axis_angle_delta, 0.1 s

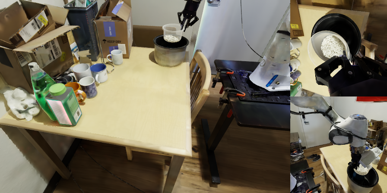R 457 -254 232, 21 1 -98, -98 -6 -21, 13. Camera 577 784 590, 9 -73 -68, -99 -12 0

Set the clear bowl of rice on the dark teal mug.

position: 0.3 -0.6 -4.7; rotation: 0.32 0.70 0.64 0.2; gripper: 0.0
